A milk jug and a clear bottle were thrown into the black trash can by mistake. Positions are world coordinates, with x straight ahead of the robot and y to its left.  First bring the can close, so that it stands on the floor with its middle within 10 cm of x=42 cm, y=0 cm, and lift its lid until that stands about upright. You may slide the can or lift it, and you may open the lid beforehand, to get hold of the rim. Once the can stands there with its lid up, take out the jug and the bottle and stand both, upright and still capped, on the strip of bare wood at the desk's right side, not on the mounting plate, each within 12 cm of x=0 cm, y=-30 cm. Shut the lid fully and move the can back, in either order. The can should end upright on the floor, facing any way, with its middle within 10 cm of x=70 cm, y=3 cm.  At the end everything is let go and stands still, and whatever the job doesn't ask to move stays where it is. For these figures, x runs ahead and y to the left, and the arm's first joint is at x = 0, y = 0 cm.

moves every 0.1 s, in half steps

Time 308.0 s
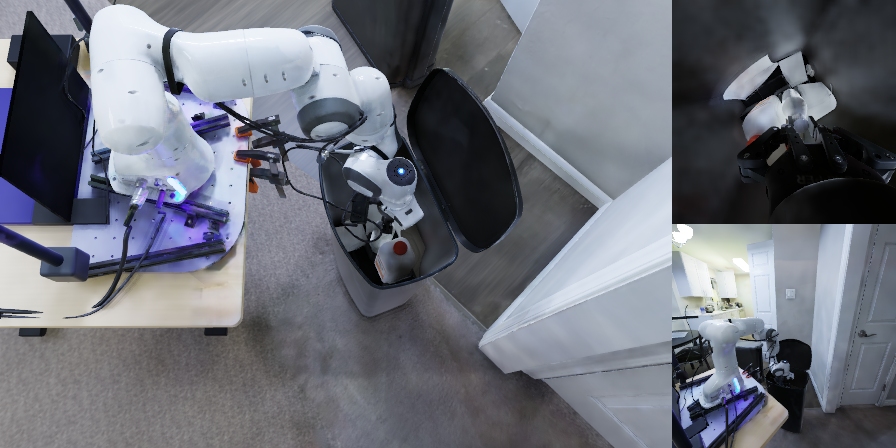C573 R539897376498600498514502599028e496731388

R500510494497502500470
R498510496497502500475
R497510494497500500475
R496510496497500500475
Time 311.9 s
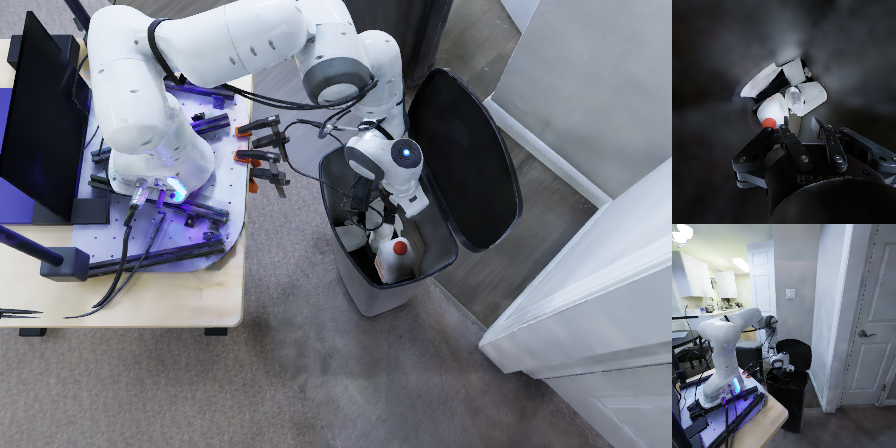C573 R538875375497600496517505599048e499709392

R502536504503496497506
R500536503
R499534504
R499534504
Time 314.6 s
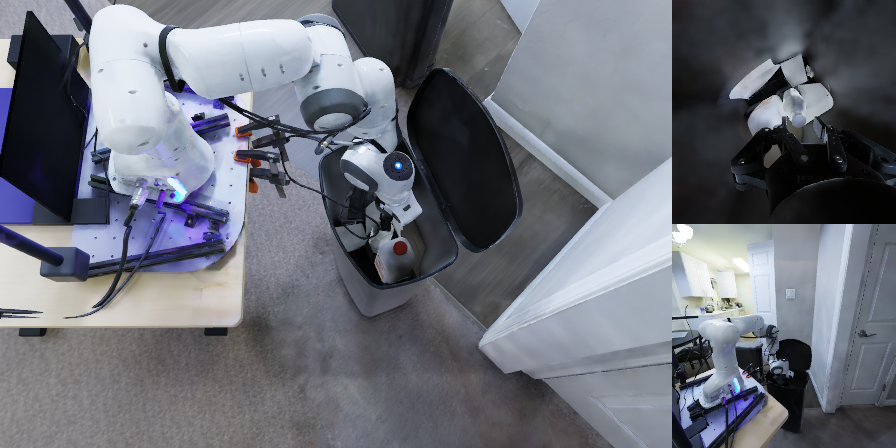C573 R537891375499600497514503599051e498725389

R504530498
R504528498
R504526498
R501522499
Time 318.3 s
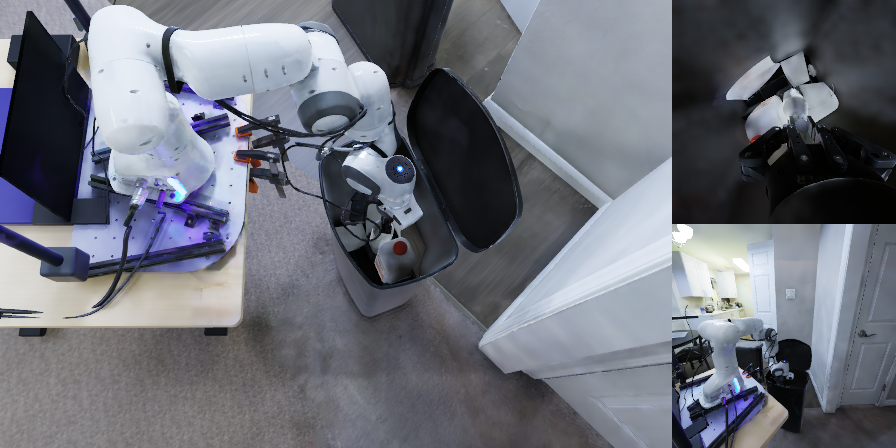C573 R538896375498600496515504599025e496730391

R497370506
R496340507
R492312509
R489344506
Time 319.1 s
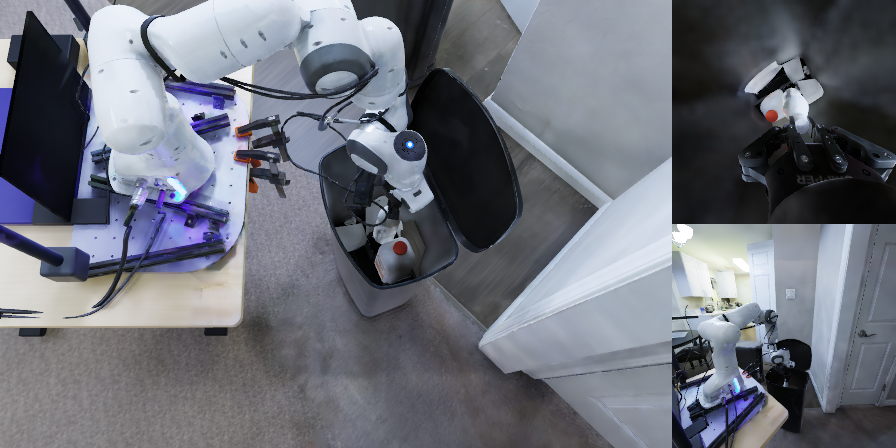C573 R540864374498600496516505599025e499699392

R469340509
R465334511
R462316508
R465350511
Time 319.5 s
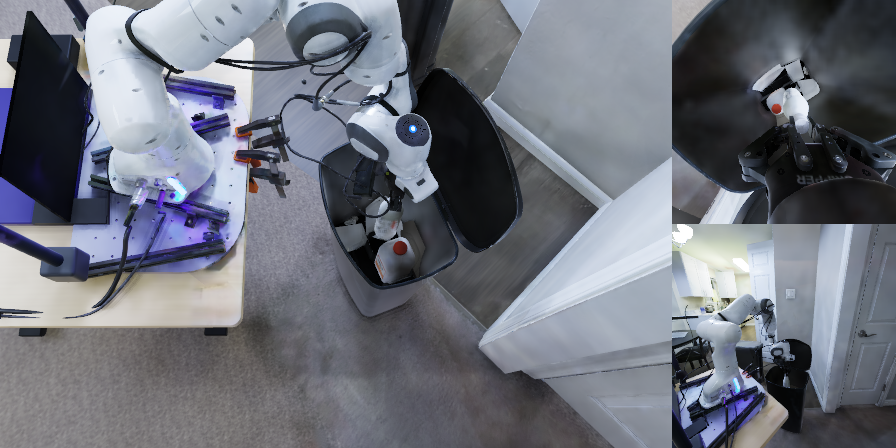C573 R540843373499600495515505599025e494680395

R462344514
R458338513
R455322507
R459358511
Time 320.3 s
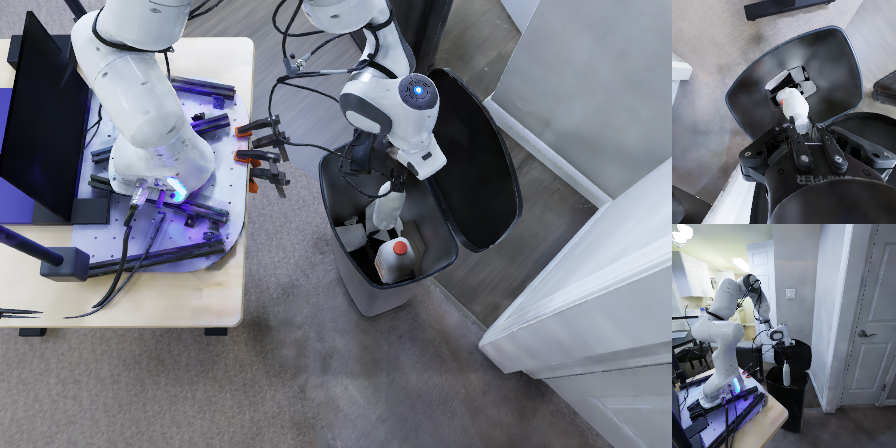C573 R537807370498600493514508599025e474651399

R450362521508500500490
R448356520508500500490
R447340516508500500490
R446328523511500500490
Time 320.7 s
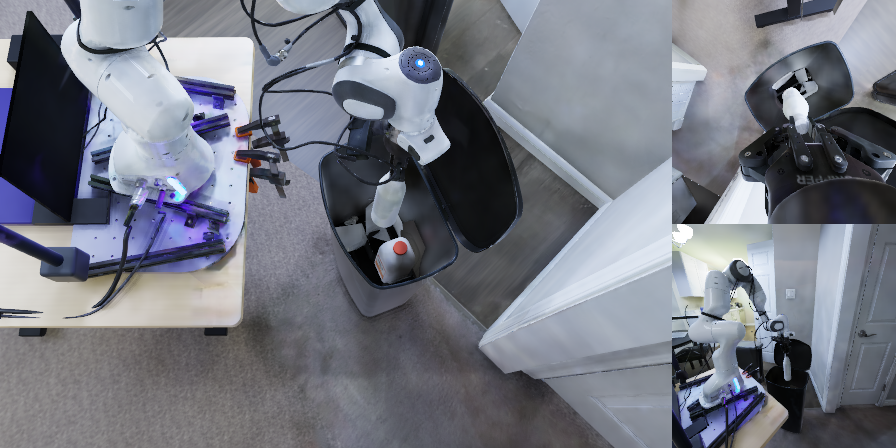C573 R534783367498599488515512598025e457636393

R442328530517500499490
R446380540520500499490
R453430547524500498490
R463470548523498499490
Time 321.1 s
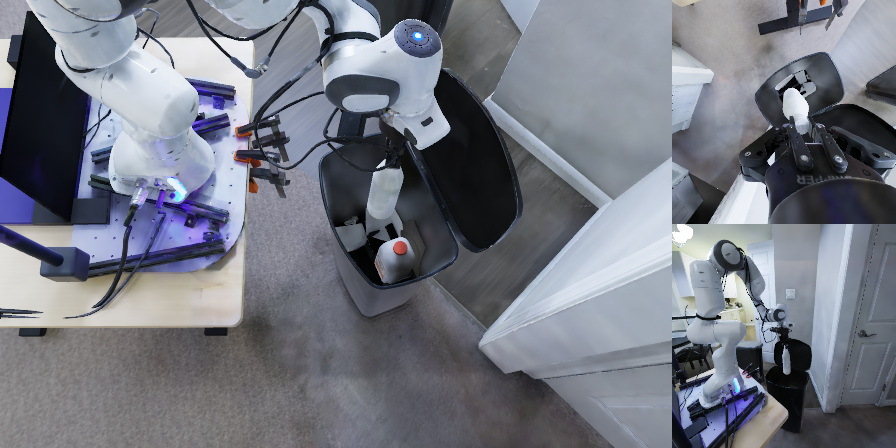C573 R530766366498600491517509598025e440627375

R472492542516496501490
R480498536510494501490
R485498533508494500490
R489496526507496498490
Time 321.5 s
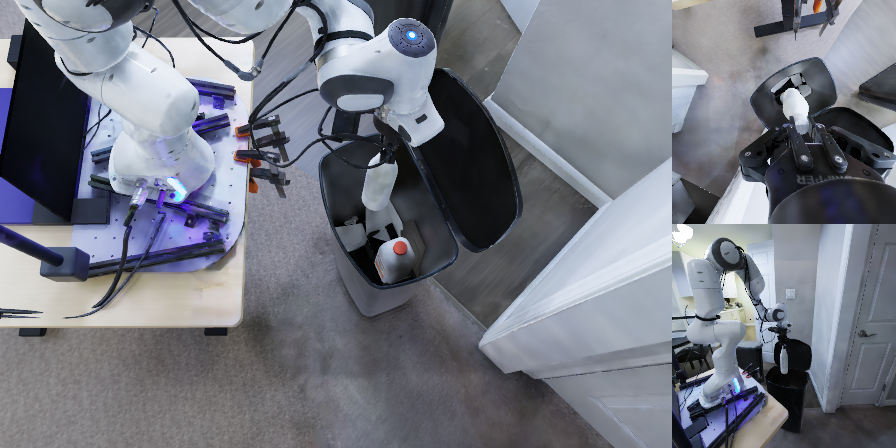C573 R528766370497600494515506599025e438627372

R493494516507498498490
R497494509
R500496503
hold
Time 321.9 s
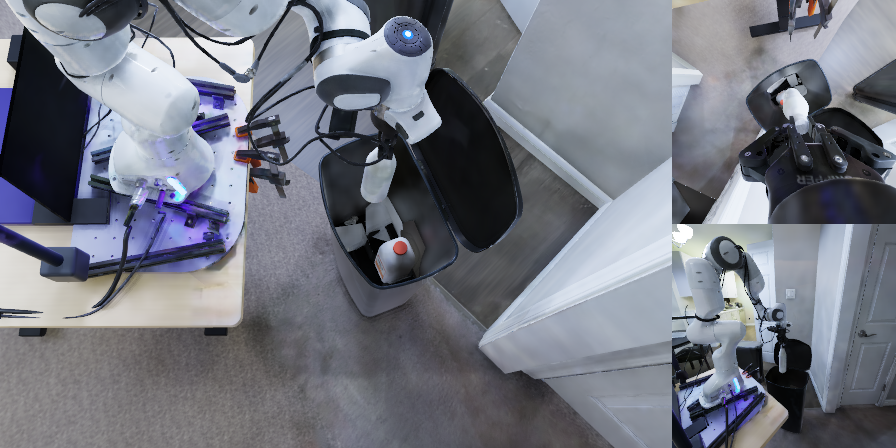C573 R527765372498600497515503599025e436626369

R501500496
R501502493
R503502494
R503502494
R501502496
R501502496
R501502496
R501502496
R491486472497506500490
R480470451497514500490
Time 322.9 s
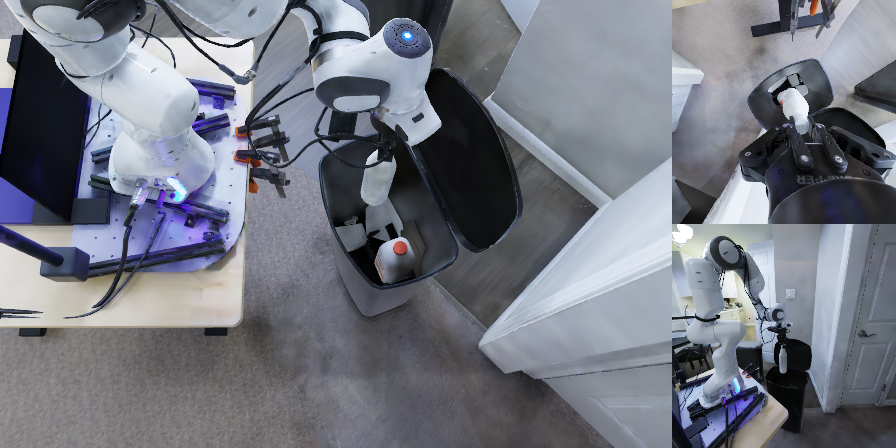C573 R527765369498600495515505599025e435626368

R468456437500522500490
R461442442506526497490
R459436448508528497490
R455436452510528495490
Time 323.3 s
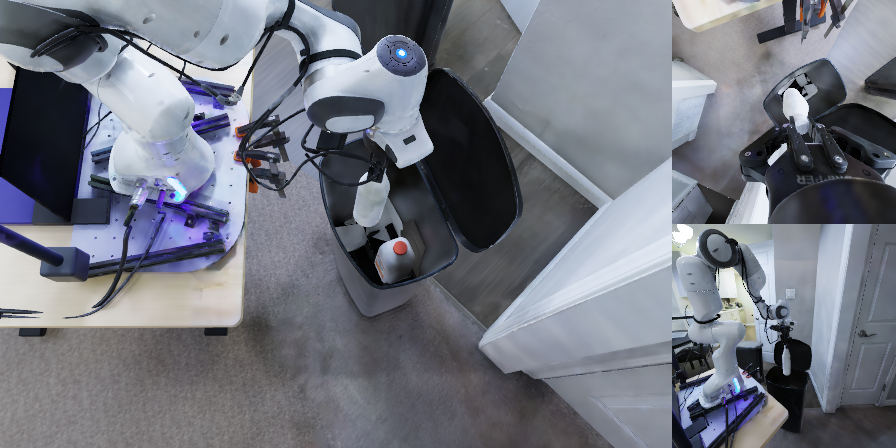C573 R522759356497600494526507596025e426626359

R456436453508528497490
R456438453507528496490
R457438452506528497490
R457440452503526497490
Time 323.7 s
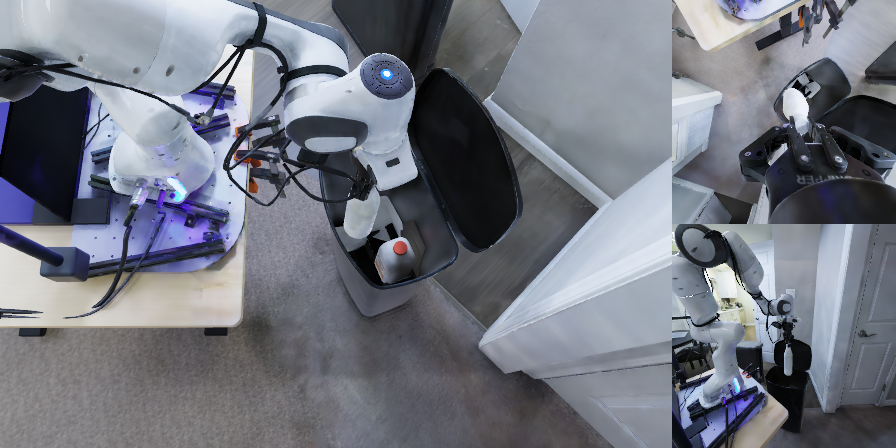C573 R517751345497600496539505592025e414628352

R456440450503526497490
R455442449503528497490
R453444448503528497490e417516501
R452444446503528497490e420516510
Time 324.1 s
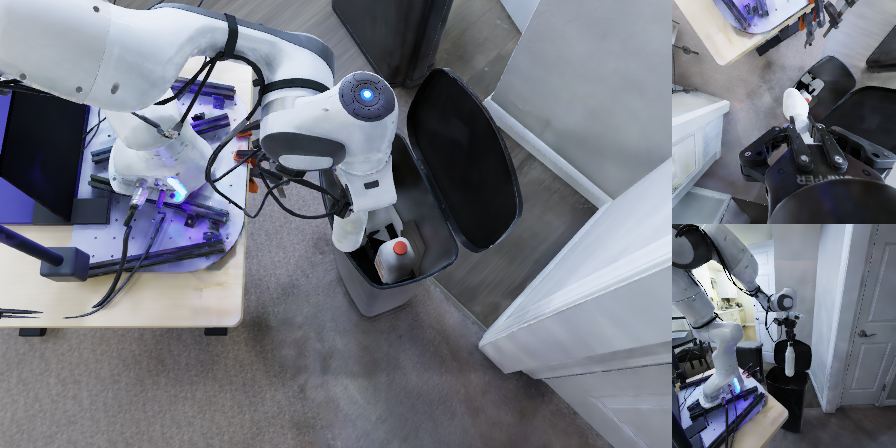C573 R510743335497600498550503586025e402630350

R447446448500528497490
R445448451501530499490
R439452454500530497490
R436454454500530497490
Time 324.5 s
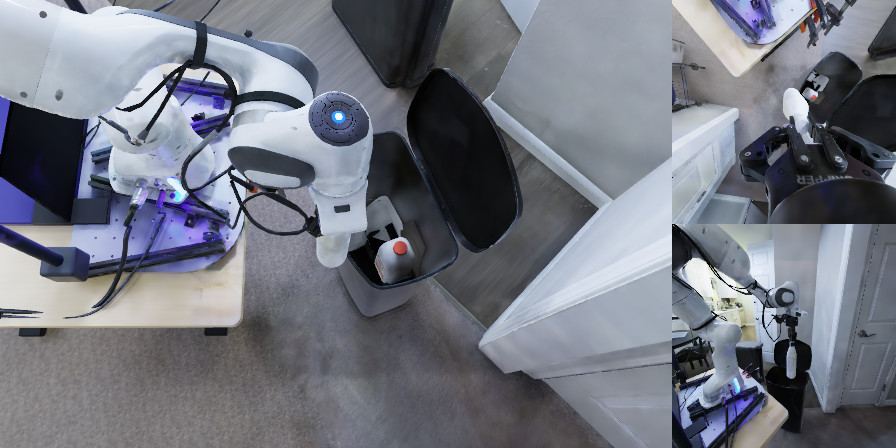C573 R501737325498600498562503579025e392633352

R431458457500530497490
R428462460500530497490e426524535
R424468467500530497490e429524543
R421474470500530497490
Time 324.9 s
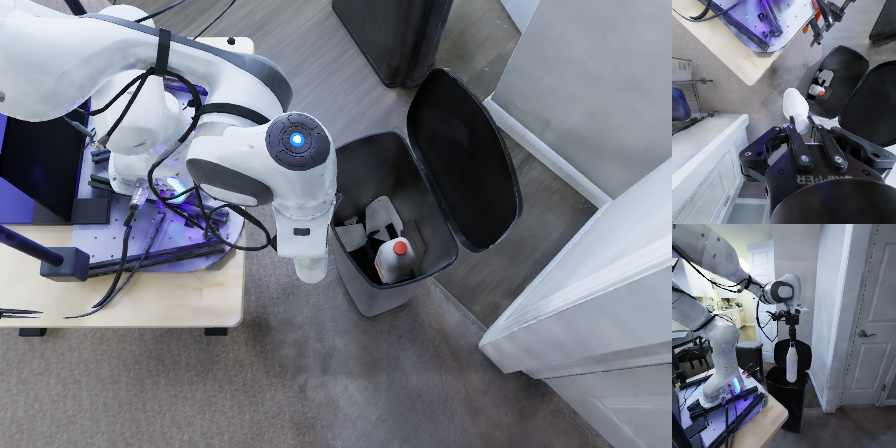C573 R490732316498600498572503569025e382636356

R419480476501530499490
R416482479501528499490
R415486483500528497490
R415488486500528497490e438534566
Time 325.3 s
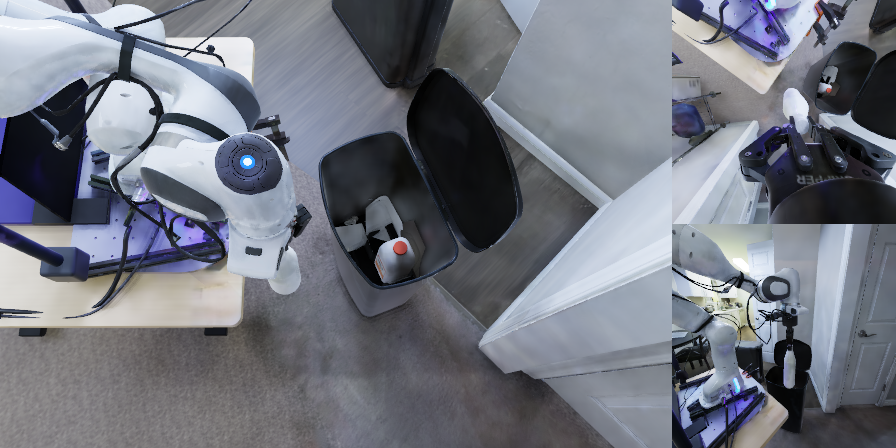C573 R477730309498600499581502558025e374640363

R413492490500528497490e443534573
R411494490499526499490
R411498493499526499490
R412498494499524499490
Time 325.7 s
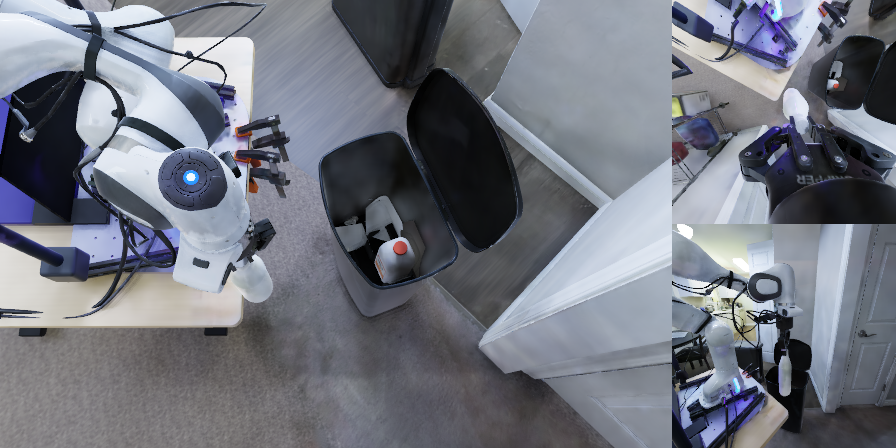C573 R463730305498600499589502546025e367644373

R412498494499524499490
R412498494500524497490e469534580
R413500493500524497490e477532583
R412502491500524497490
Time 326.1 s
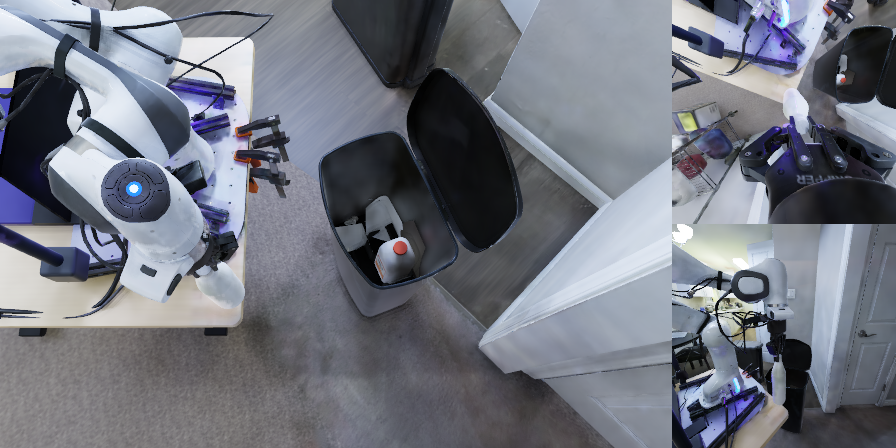C573 R449730302498600500594502534025e363648384

R412502491499520499490
R413502493500518497490
R414504496500516497490
R414506496501514496490e498528569
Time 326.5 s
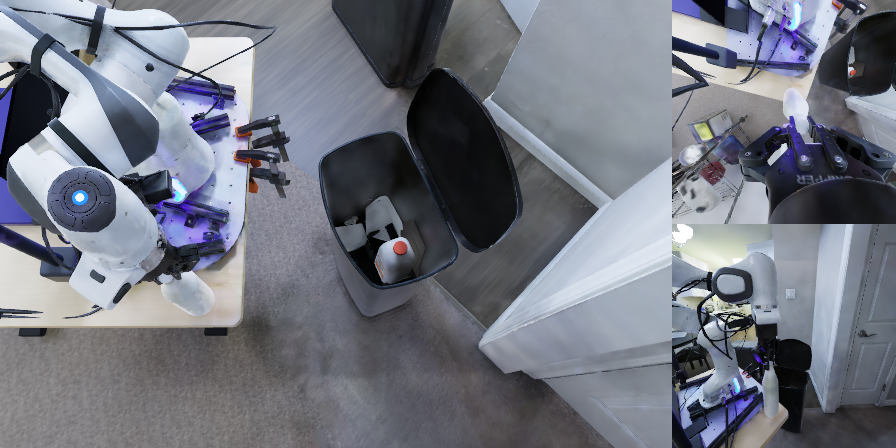C573 R434731299498600499597502523025e362651394

R412508500501510496490e502526571
R412510503501506496490
R412516506
R418522508
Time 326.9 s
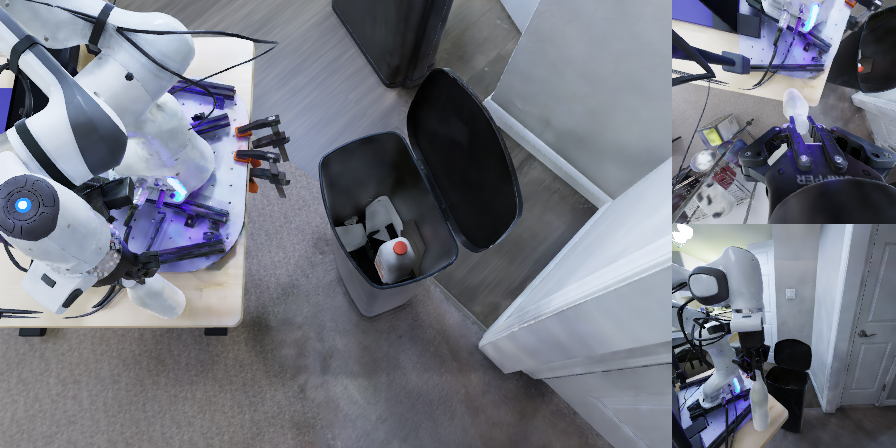C573 R421732298498600499598502518025e363654403

R441540510e504520542
R464556510e507510528
R488554507
R503544503
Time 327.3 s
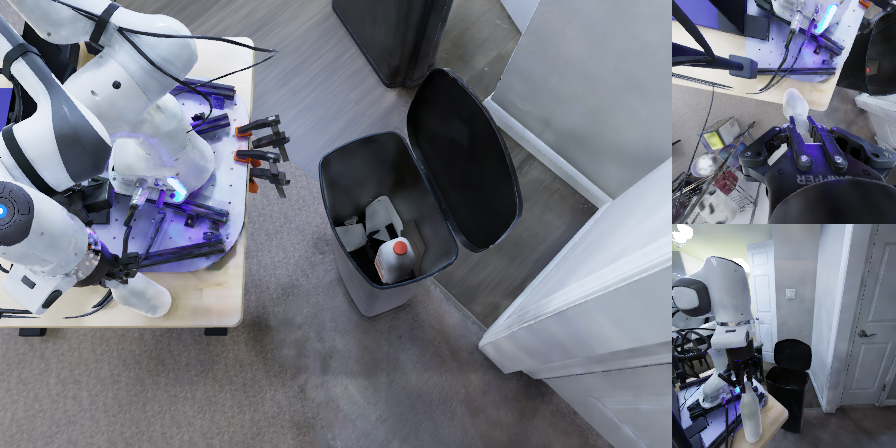C573 R412739300499600500598501517025e364656408

R510528498
R510516495
R507510496499498499526
R507508496499500499525
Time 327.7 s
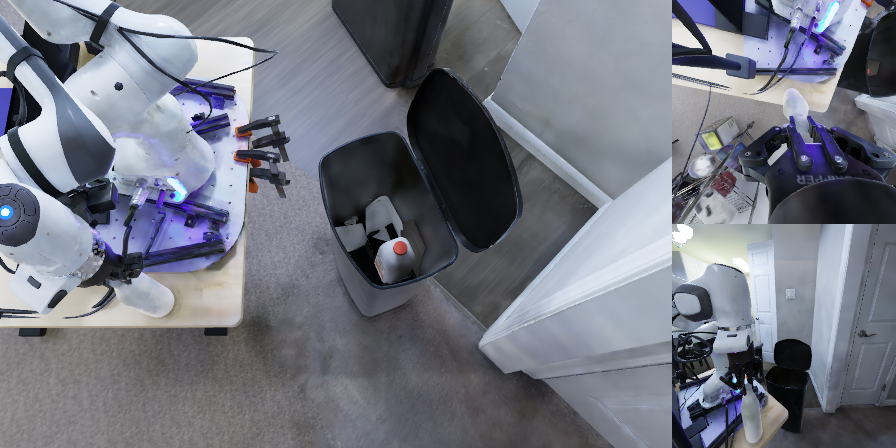C573 R412741300499600500598501518029e364656408

R507508496499500499525
R506508497499500499518
R501482499500500500510
R500456500
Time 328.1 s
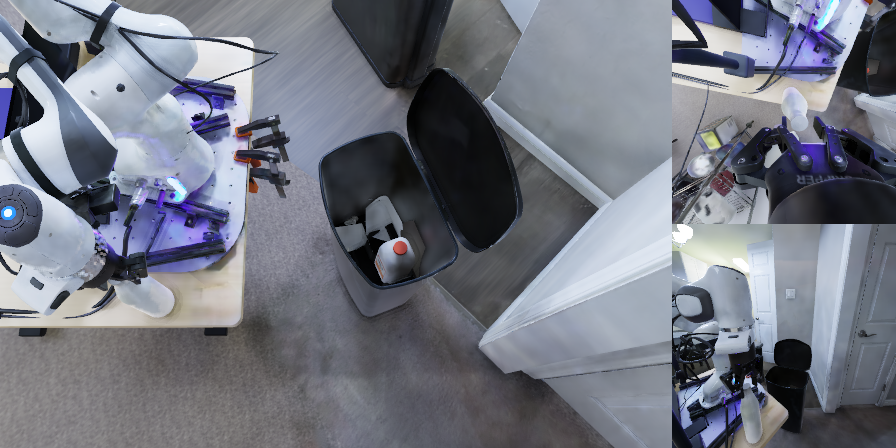C573 R413741299499600499598501518051e364656408

R500420500
R500392503
R502408507
R505436510
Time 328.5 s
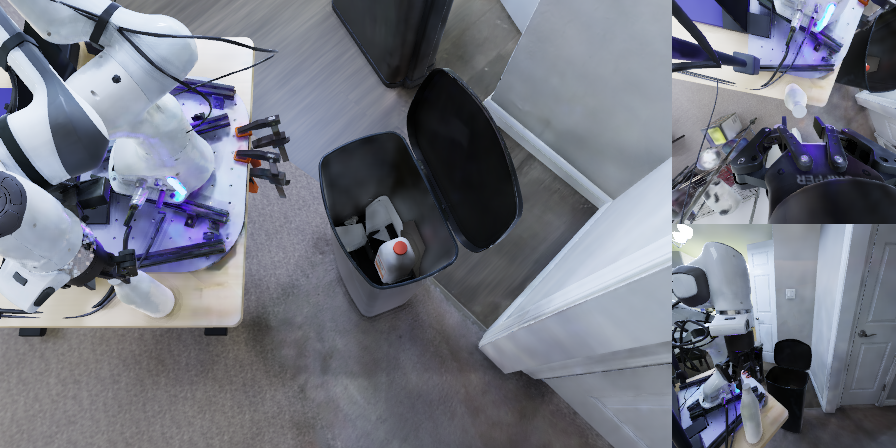C573 R412731298498600497598503517051e365656409

R507464512506498497500
R509478517506498497500
R509482511e499502501
R507488507e500500500
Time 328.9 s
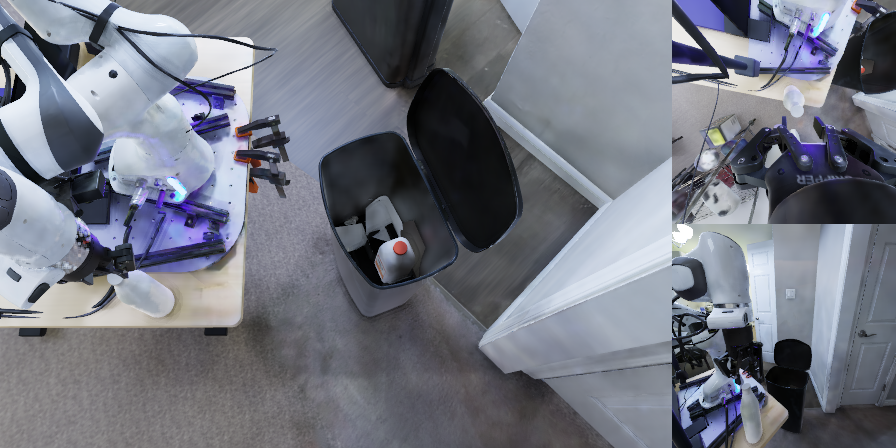C573 R413728299499600499598501518051e365657410

R504494501
hold
hold
hold
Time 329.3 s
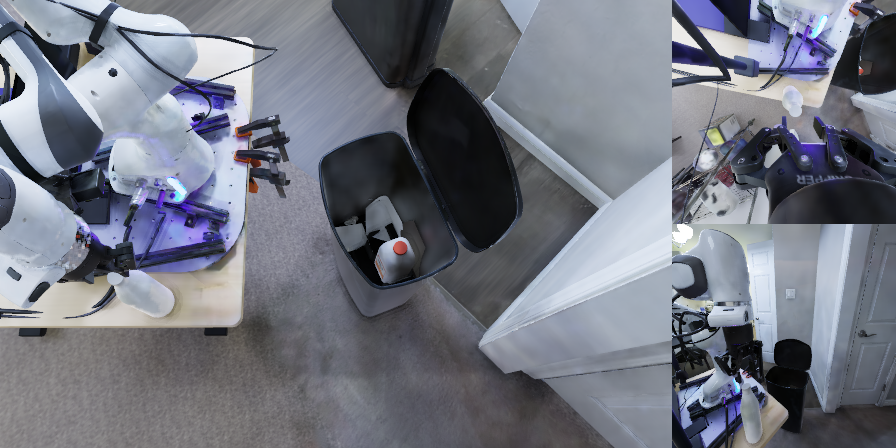C573 R413727299499600499598501519051e364656409

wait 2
R504502498501498499500e503494497
R521500492501494499500e507482484
R546500483501488499500e515464467
R577500471501480499500e526440443
R609504460500472500500e547414418
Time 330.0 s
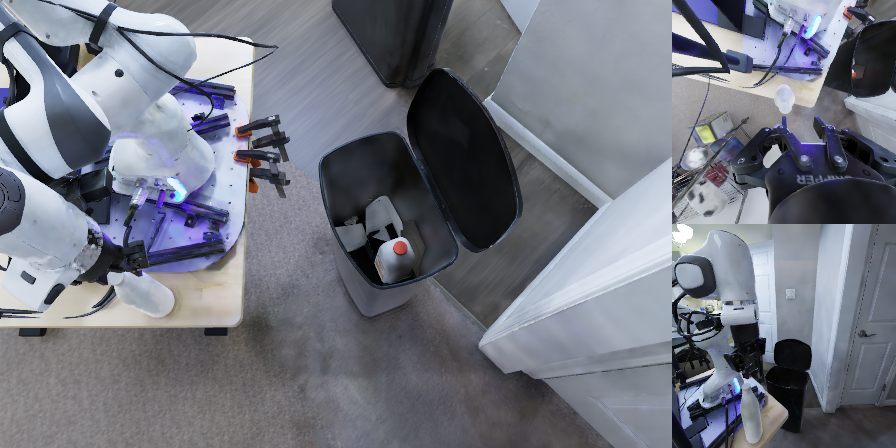C573 R421727299503600500597497526051e365653405

R637512453501464501500e569394397
R664522454502460504500e597380380
R688536457503456506500e625374367
R711552468502452507500e654378359
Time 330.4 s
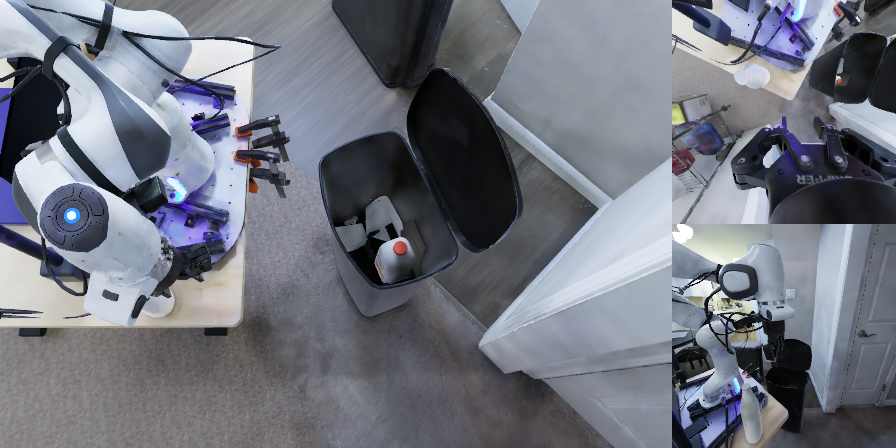C573 R448728295506600501589494546051e375640390

R729572481502448507500e684388360
R739594500500446506500e712406367
R743618522499444507500e735428384
R739640546499444507500e753454403
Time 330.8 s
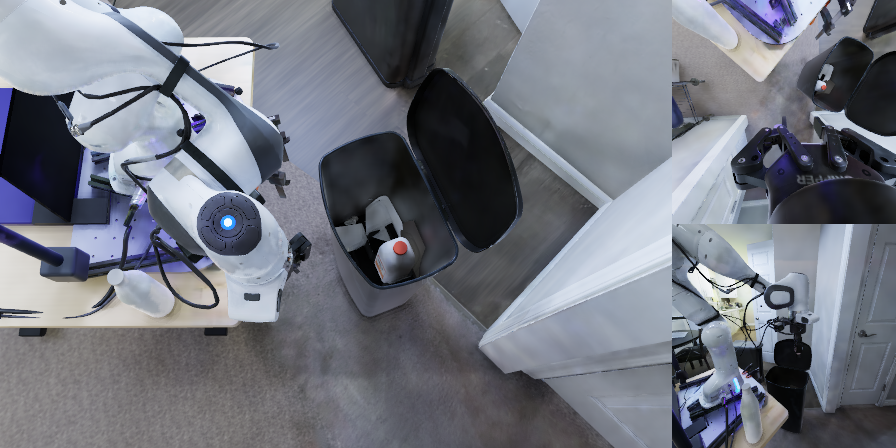C573 R486739301506600504571493570051e400628373

R729662569496446507500e765482425
R651626543496464507500e698496453
R635640555495464506500e696518470
R628652574494462503500e693536487
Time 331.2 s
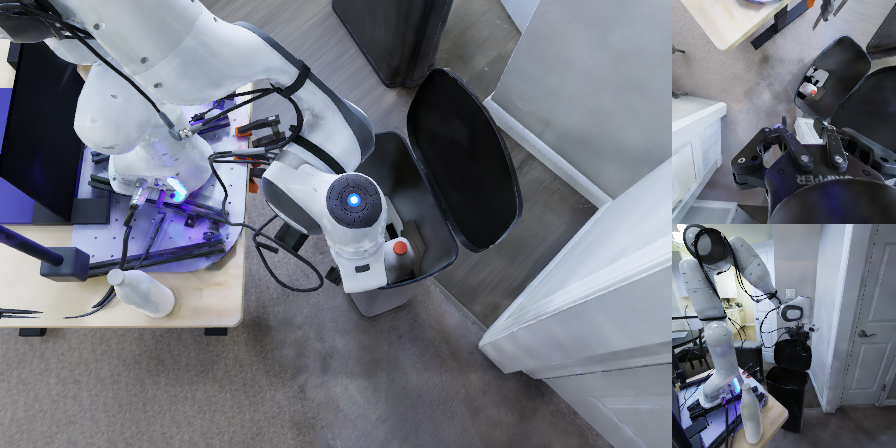C573 R514758315503600504553495585051e431626366

R631674606494458503500e705556503
R614696627493458504500e712574523
R589704627490460505500e704590540
R559700616489462506500e683600551
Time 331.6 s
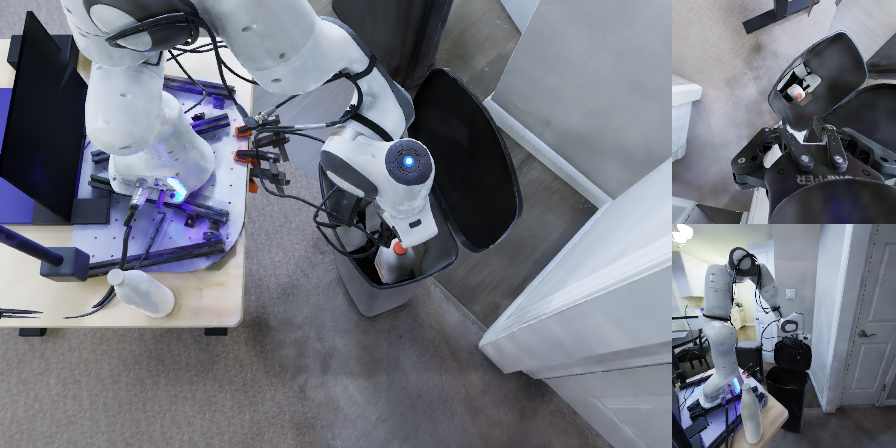C573 R532784339500600504533496594051e458635370

R531686595487468505500e655602555
R512662575489472503500e626598553
R500634552490478502500e596586546
R494602530492484500500e570570536
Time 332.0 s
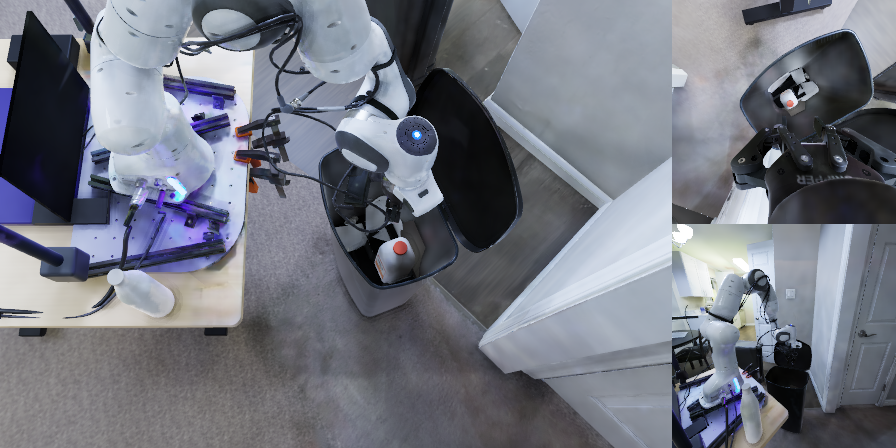C573 R534807357497600500517500598051e476647378

R495568506492490500500e546548521
R495538487493496499500e524528506
R498516476494500497500
R496506472
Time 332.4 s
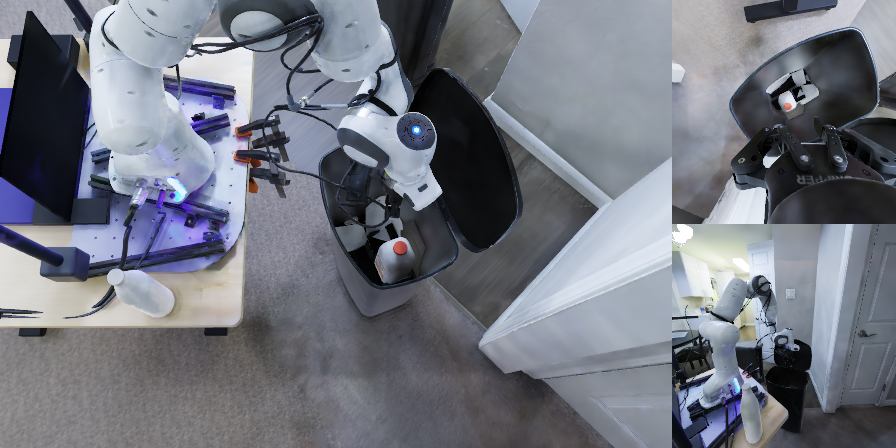C573 R534814360496600499514502599051e481652382

R495502470
R493504472
R492504471
R489504473
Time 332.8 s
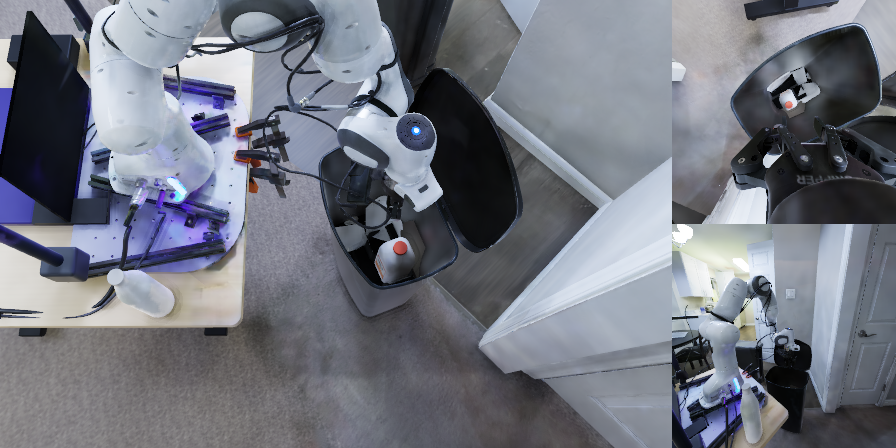C573 R535814359497600498514503599051e481653381

R488502478
R490500488
R493498496
R496498502
